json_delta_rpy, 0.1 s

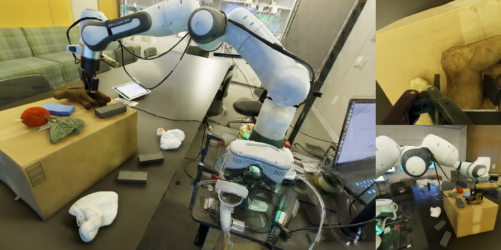R 805 2 300, 9 11 -99, -86 51 -2, 56. Camera 180 661 691, 17 -84 -52, -95 -28 15

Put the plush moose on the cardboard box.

{"arm": {"position": {"x": -10.5, "y": 0.9, "z": 23.0}, "rotation": {"roll": 0.1, "pitch": 0.2, "yaw": -0.1}, "grip": 0.83}}
